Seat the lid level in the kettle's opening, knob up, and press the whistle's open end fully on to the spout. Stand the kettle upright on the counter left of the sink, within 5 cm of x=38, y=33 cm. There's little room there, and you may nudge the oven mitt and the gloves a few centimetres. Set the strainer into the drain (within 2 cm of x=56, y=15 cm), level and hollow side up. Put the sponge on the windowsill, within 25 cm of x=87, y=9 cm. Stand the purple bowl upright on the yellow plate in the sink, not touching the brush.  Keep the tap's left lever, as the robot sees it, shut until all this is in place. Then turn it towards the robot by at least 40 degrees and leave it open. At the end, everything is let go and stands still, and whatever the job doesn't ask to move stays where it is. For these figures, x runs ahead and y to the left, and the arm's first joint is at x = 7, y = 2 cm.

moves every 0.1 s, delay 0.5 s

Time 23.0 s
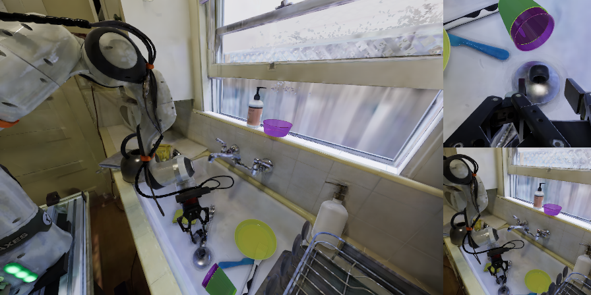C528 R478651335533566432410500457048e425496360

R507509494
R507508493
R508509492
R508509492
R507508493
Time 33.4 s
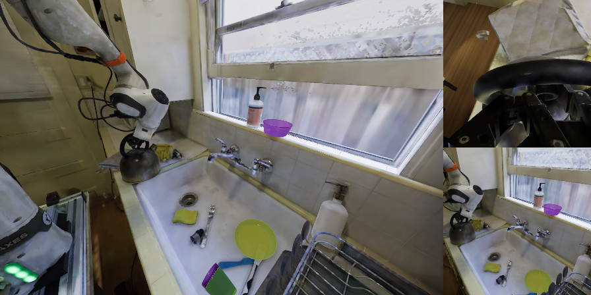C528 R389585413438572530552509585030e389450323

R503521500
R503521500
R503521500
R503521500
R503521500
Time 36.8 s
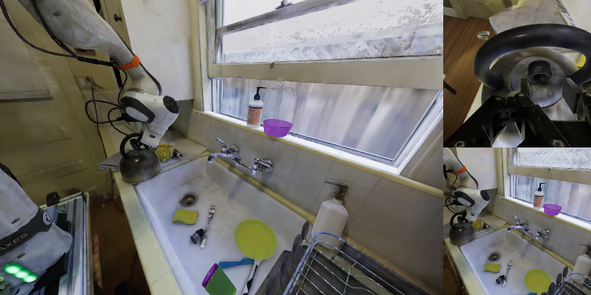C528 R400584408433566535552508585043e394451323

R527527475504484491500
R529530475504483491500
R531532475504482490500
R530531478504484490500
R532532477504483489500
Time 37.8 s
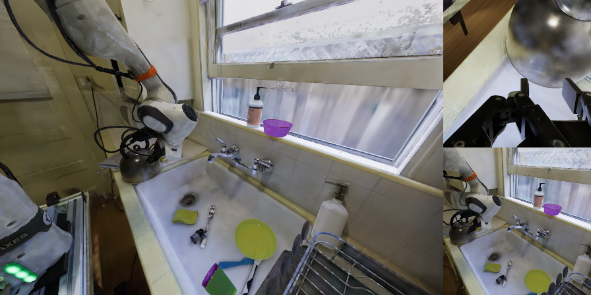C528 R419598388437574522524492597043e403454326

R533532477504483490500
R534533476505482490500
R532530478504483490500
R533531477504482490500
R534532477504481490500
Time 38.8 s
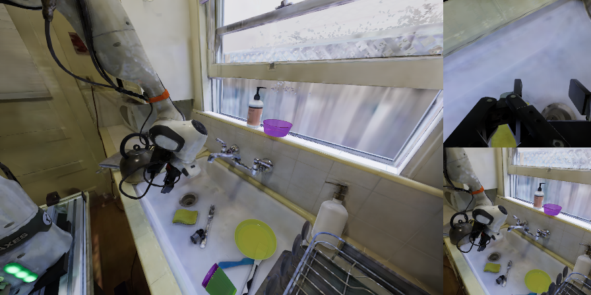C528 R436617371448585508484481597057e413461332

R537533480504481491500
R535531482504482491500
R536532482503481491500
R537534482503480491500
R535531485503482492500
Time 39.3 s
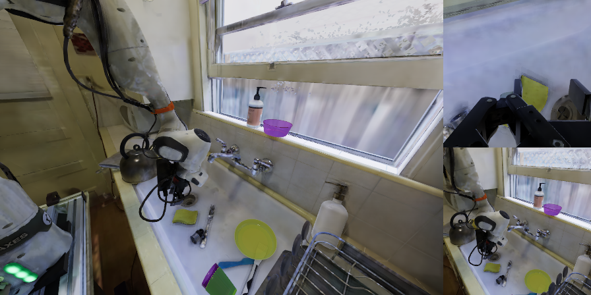C528 R445627362456590502463480591057e419466335

R536533485503481492500
R537532485503482492500
R535531487503482492500
R527524492503487494500
R524521494503488495500
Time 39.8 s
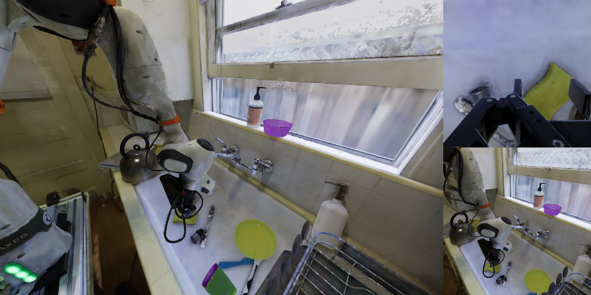C528 R456638354465594497442481579057e427474337

R522518497502489495500
R522516498502489495500
R520514499502491495500
R518513499502492496500
R516512499502493496500
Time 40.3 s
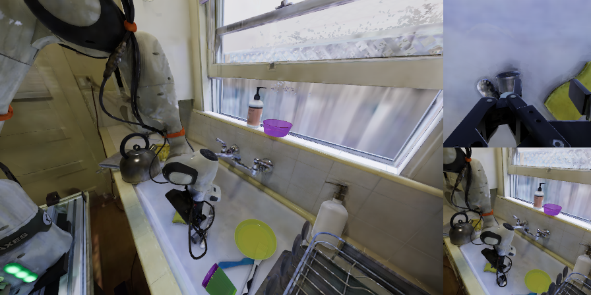C528 R465647348472596493428484568057e433481339

R515511499502493496500
R515510499502493496500
R515510500502493496500
R513508501502494497500
R511506502502495497500
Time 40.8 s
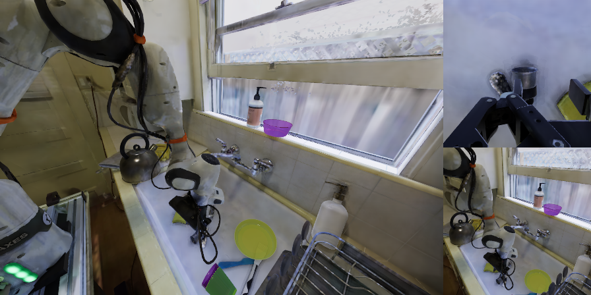C528 R469651346476597491423486562057e436484339

R509505503502496498500
R508504503502497498500
R508503504502497498500
R508503504502497498500
R506502504502498498500
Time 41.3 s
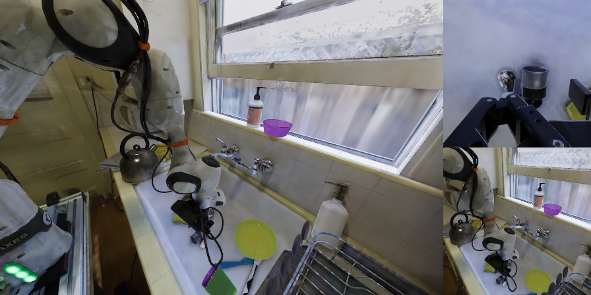C528 R472654344478597491419488558057e437487339

R503502504
R501501503
hold
hold
hold
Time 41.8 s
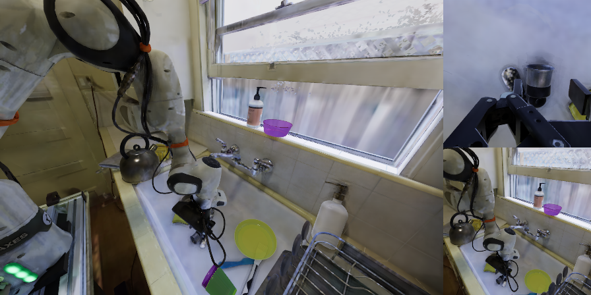C528 R473654345480598491418488556057e438487339

hold
hold
R499511502499501501500
R498519504499502501500
R498522505
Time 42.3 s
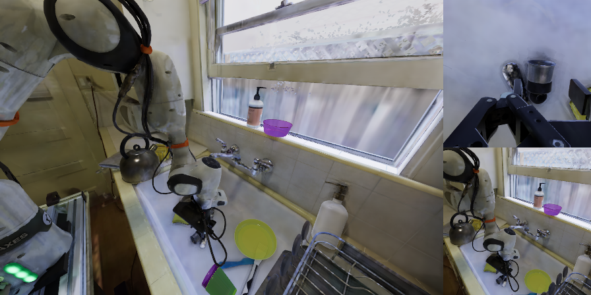C528 R474655346481598492417488555057e439488338

R497525505499503501500
R498523504499503500500
R499521504499503500500
R500515504499503500500
R501512503500503500500
R501510503500503500500
R500510503500503499500
R500511502500503500500
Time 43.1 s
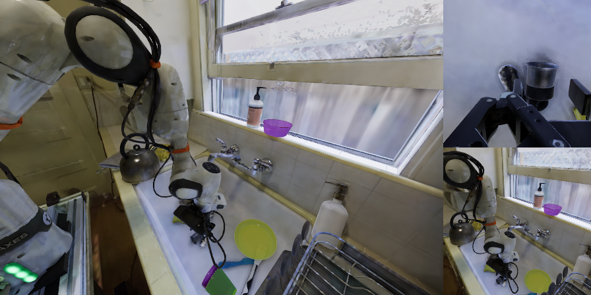C528 R473662347480597491417488555057e441494340

R499511502500503500500
R500509502500503500500
R500506502500503500500
R500504502500503499500
R500502502500503499500
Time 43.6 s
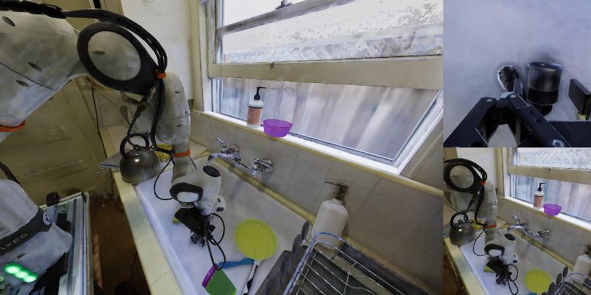C528 R473666347480597491417488555057e443498340

R500501501500503500500
R500501501499503500460
R500500501500503500460
R499500501500502500460
R499500500500501500460
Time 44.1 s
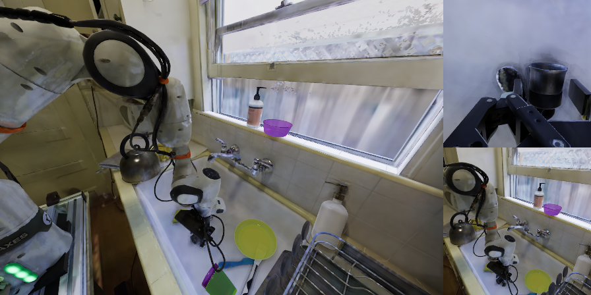C528 R473668347480598491417488555057e443500341

R499500500500501500461
R499500500500500500461
R499500500500500500461
hold
hold
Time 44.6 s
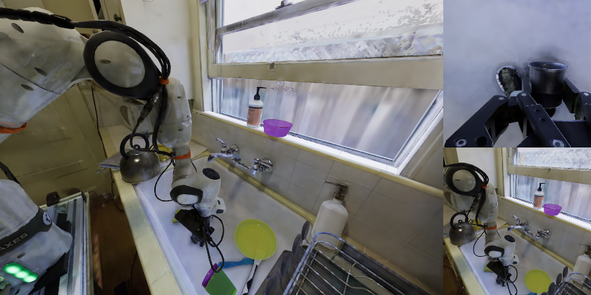C528 R473668348480598491419488557039e443500341

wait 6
R496486502500499499490
R493471504501498499490
R478458515503495495490
R465447524504492492490
R455439533504489491490
R450435537503488491490
R455431539502488492490
R461429541501488493490
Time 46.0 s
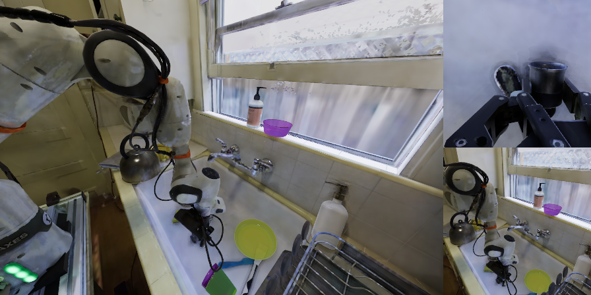C528 R472666349481598492418489556039e441497342

R469427540500489494490
R476426539500489495490
R480424536500489497490
R483423535500489498490
R487422532501489499490
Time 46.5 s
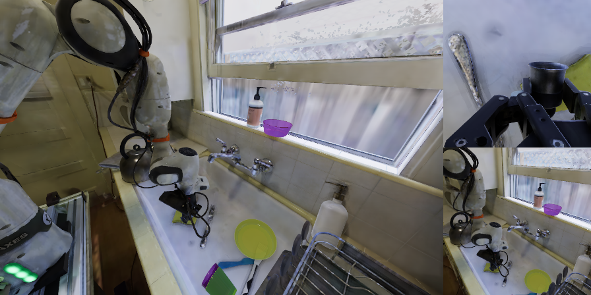C528 R457649366492600495410495543039e427482346

R488422531501489499490
R489423531501489500490
R489424532501489500490
R487432534503489504490
R486440536504489508490
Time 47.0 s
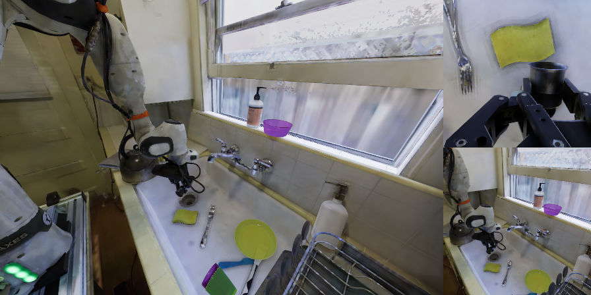C528 R451626385499600497404500529039e408466345

R483455533507489514490
R480468532509489519490
R479478531511489521490
R480482531512489522490
R481484533512489523490
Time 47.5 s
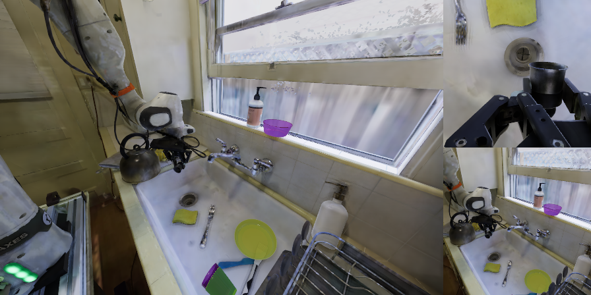C528 R447605398499600501402499517039e398456335

R481486535512489523490
R481487537512489523490
R481487538513490523490
R481487538513490524490
R482487538513490524490
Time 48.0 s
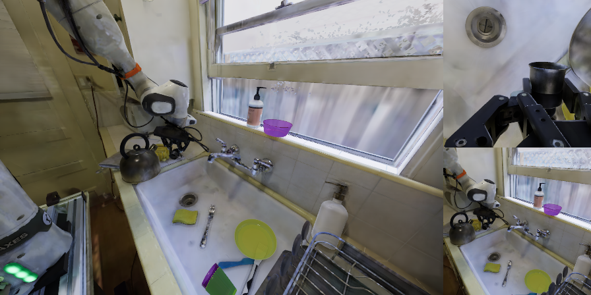C528 R437594412473595514404473503039e398455333

R483486538514490524490
R483486539514490524490
R482486538514490524490
R482486538514490523490
R483486538515490523490
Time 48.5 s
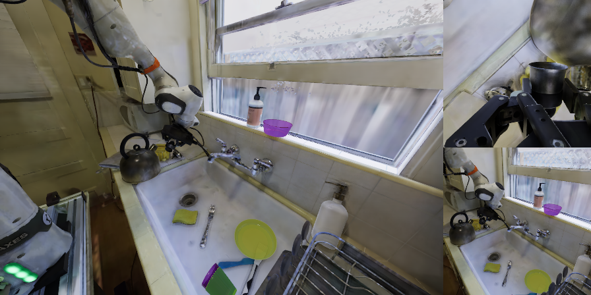C528 R428590424446581523416447487039e405460338

R483486538515490524490
R481489534514491522490
R481492528512492520490
R484495521510494515490
R486498511507495510490
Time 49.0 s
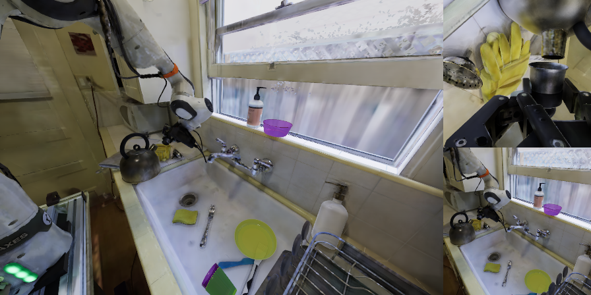C528 R420586436425560528433431471039e413469344

R489499504504497506490
R491499498503497504490
R492497496502498502490
R493497495502498502490
R492498494
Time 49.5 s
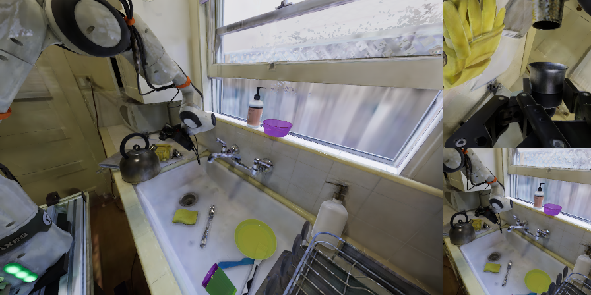C528 R411584447411536529454423456039e422480351

R491499493
R490501493
R492500493
R495500494
R498499495
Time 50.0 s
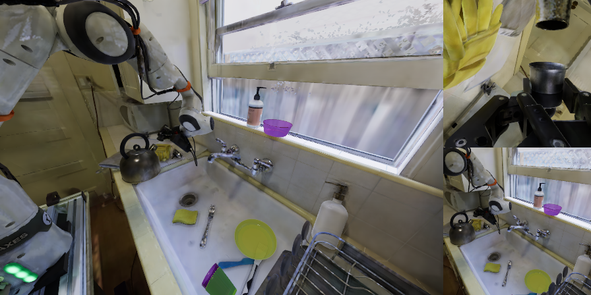C528 R408586447410534528456423454039e423483352

R499498496
R499498497
R499498497
R499498497
R499498497
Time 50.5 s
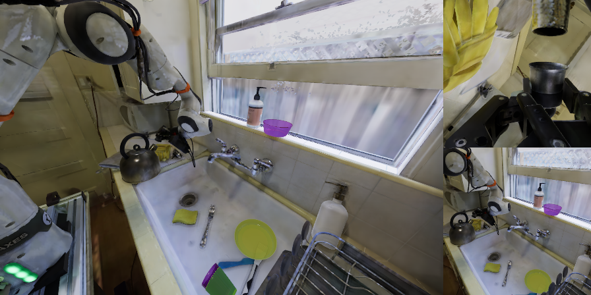C528 R406586446410532528458422454039e423483352

R500497497
R500497498
R500497498
R500497498
R500497498
R501498498
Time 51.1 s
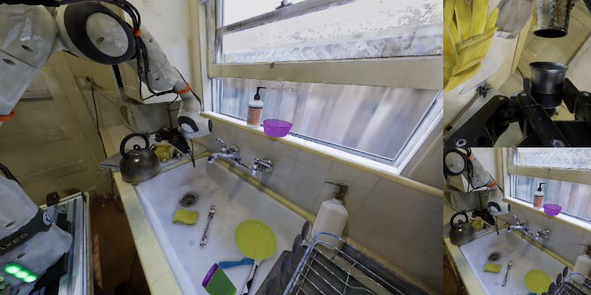C528 R405587446409532527458423453039e423483352

hold
hold
hold
hold
hold
hold
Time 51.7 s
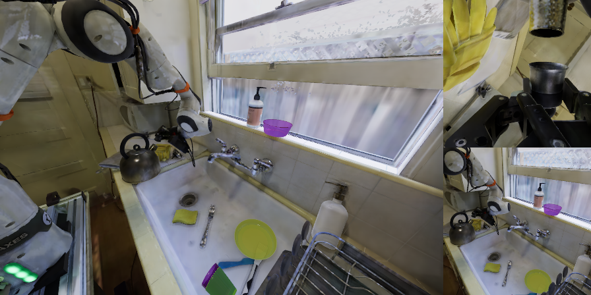C528 R405586446410533527458423453039e422482352

hold
R499505498
R498510495499501500490
R496513492
R495514491
R496512493
R497510496
R500508498
R503506498
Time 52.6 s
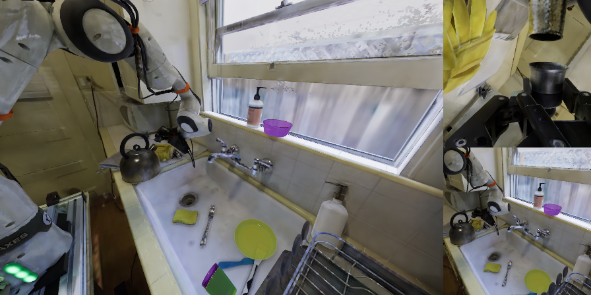C528 R405587444409533527458422453039e422482352

R505505497
R506505496
R505505496
R502506495501502498490
R501506495501508498490
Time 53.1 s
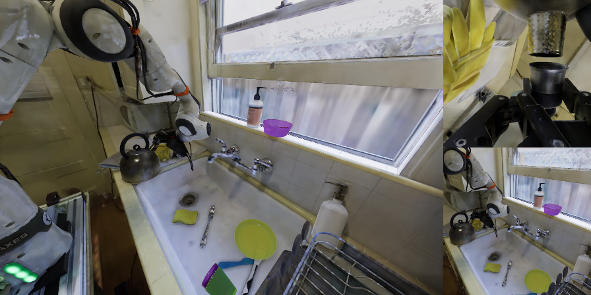C528 R404589442409532528459422454039e422482352

R501507495502514498490
R501506494502518498490
R501507491501520497490
R501507492500515497490
R500506494499509497490
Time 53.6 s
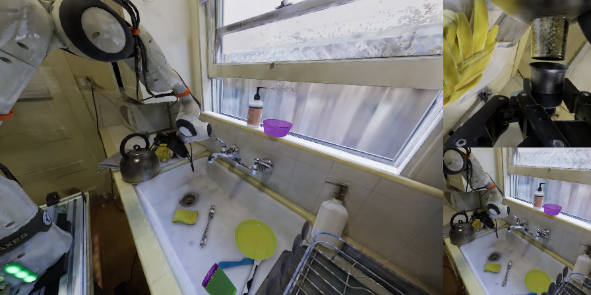C528 R405591441410532530457422454039e422481351

R499505496499504497490
R498505497499501497490
R498505498
R498505498
R498505498
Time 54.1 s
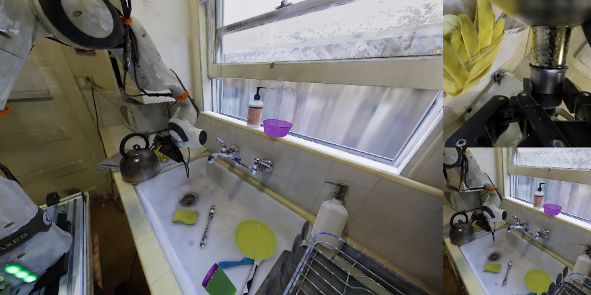C528 R405591440417530547450423461039e421476347

R499504498
R501503498
R501503498
R501503498
R501503499
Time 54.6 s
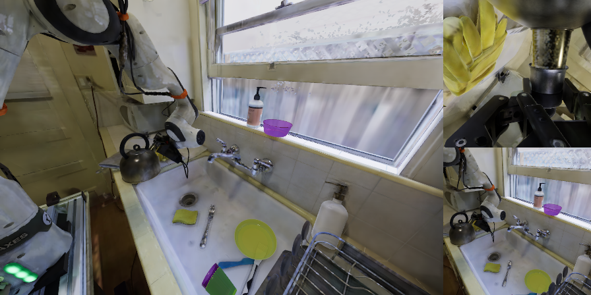C528 R405592439419532549447423463039e420475346

R501503499
R499507496500504500490
R498512493500509500490
R497516491500509500490
R497518490499507500490
R499517494500505499490
R500515496499503499490
R498518496
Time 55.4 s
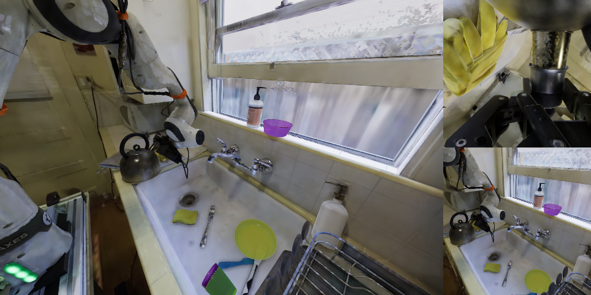C528 R405592439420533550447424463039e420474346

R497521495
R497523493
R496526492
R496527491
R496527491
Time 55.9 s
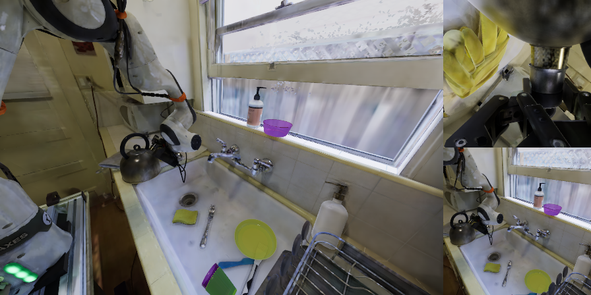C528 R404594437422532554445424466039e420473345

R496527491
R496527491
R496527491
R496527491
R496527491
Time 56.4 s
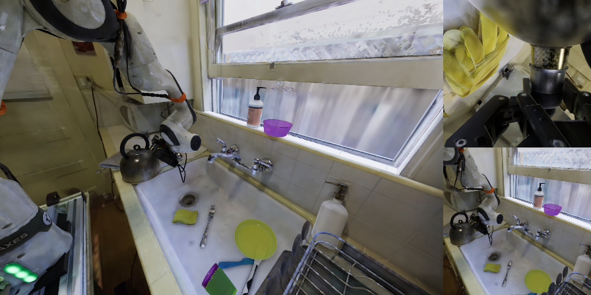C528 R404594437422531555445424466039e420473344

R496527491
R496527491
R498514496499501499490
R499501501500500500490
R499501501500500500514
R499501501500500500512
R499501501500500500512
R499499502500500501507
R500496505
R501495505
R501495505
R501495505
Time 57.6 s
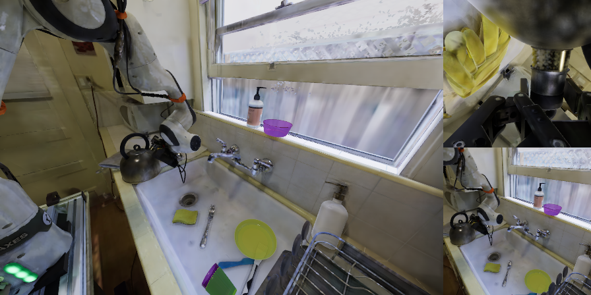C528 R404595436423532555444424466051e420473344

R501495505
R500496504
R500497503
hold
hold
hold
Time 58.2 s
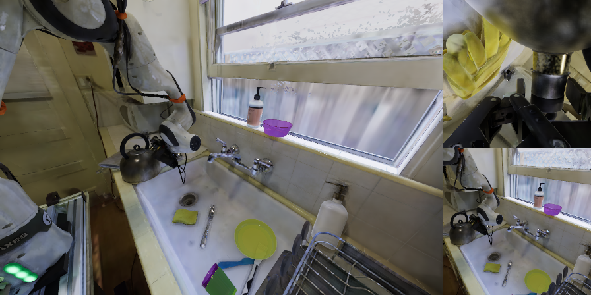C528 R404595436423532555444425466051e420473344

hold
hold
hold
hold
hold
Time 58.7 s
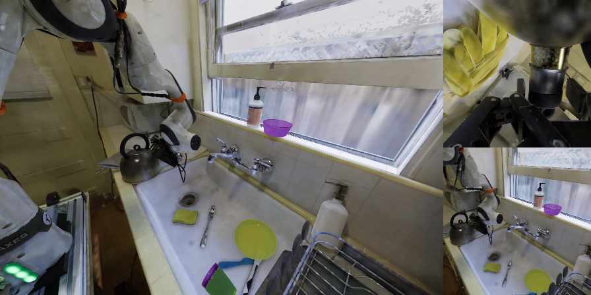C528 R404594437422531555445424466051e420473345

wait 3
R512494497
R525486493
R531482491
R534482490492502498500
R533483489484503496500
R528486492478504494500
R524490495474505492500
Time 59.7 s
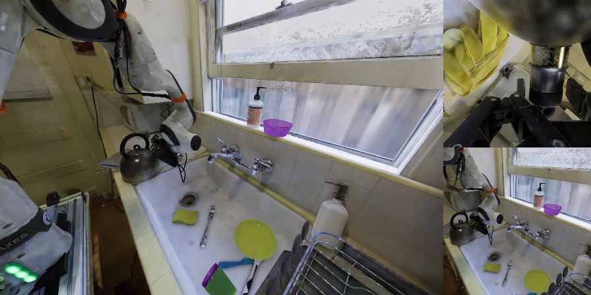C528 R406593437423530556445424466051e420473344

R520496500472506491500
R516502503472507490500
R515508507472508490481
R515512509472508490481
R516514511473508490482
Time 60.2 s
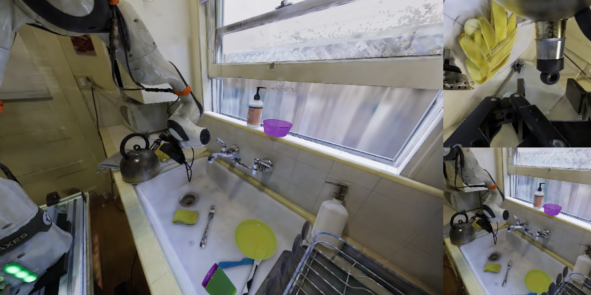C528 R418589435426540554444419482051e419470342

R517515513473508491491
R518516515473509491500
R519519516473509491500
R520521517474509490500
R521522518474509490500
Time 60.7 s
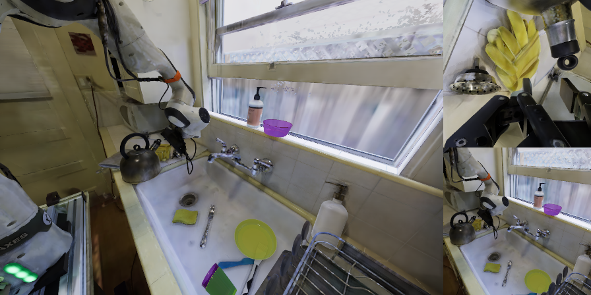C528 R423591439434562542437423515031e412467344

R522522519474510490500
R523521519474510491500
R521520518475509492500
R519518516477507493500
R518516514481506494500
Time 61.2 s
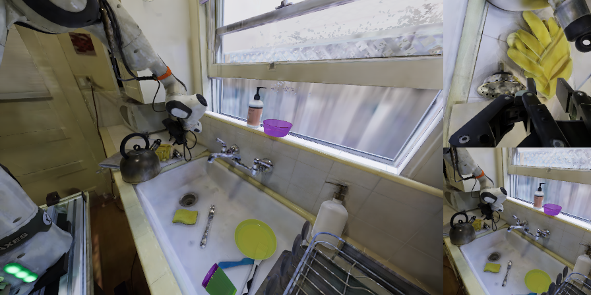C528 R426595444443578525435439545030e409470350

R516514512484505495500
R515512510486504495500
R514510509488503496500
R513509508489503496500
R512509508489503496500
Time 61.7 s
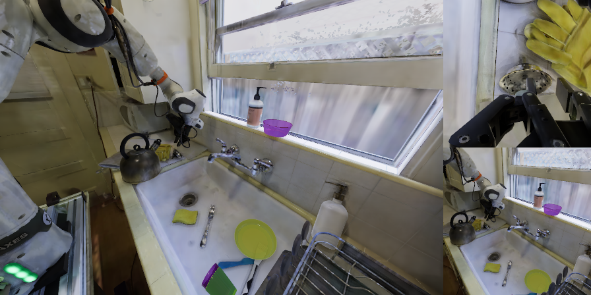C528 R431600449452587508437459566030e407477358

R511508506491502496500
R509506505494501497500
R508505503496500497500
R508503500497499498500
R507502499498499498500
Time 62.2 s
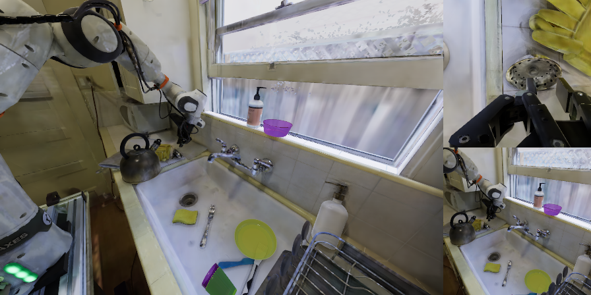C528 R433603452455589496440473575030e407486364

R507501498
R505501499
R503500499
hold
hold
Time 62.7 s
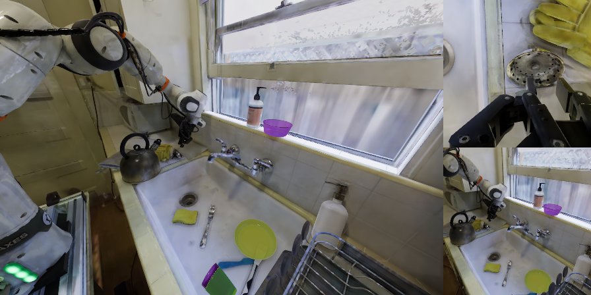C528 R435605454456590493441477577030e407489367

hold
hold
hold
hold
hold
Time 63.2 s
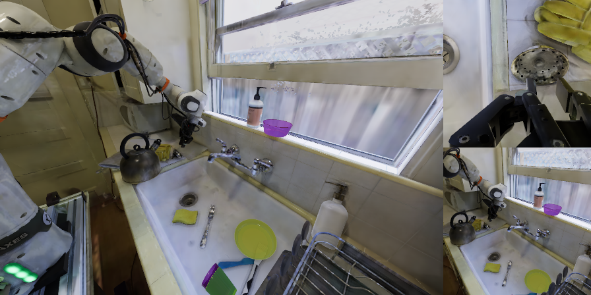C528 R436605454458590491440479577030e407490367

hold
R494511502500501500500
R491521502
R492521502
R492525503501503499500
R493524504502503498500
R494520504502503498500
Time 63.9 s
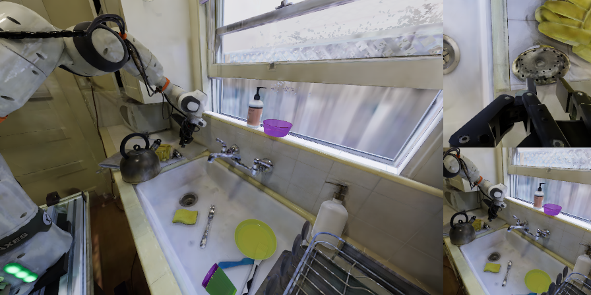C528 R436605453458590491440479577030e407490367

R492518502502503499500
R492515501502503499500
R492513500502503499500
R493509500502503499500
R493509500502502499500
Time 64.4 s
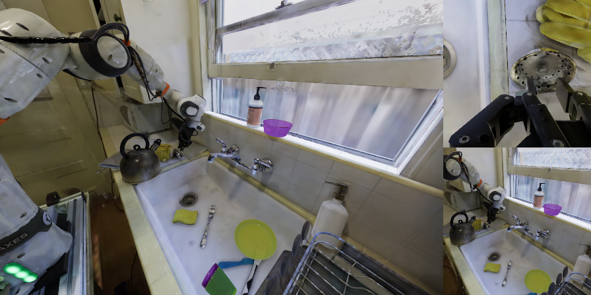C528 R433613454457590490440480578030e408493369

R492509500502502499500
R491510500502502499500
R491511500502502499500
R492509500502502499500
R494507500502502499500
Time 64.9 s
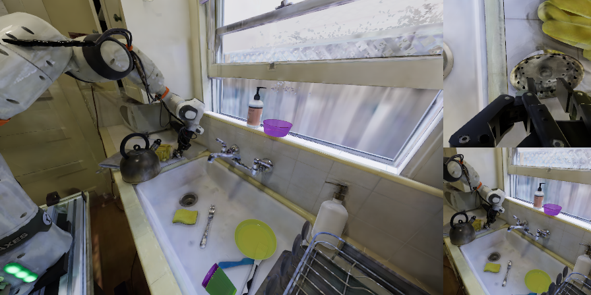C528 R431616453457590490441480578030e408495369

R496504501503503499500
R497503501503503499500
R497503501503502499500
R497501499502501499470
R498499498501500499470
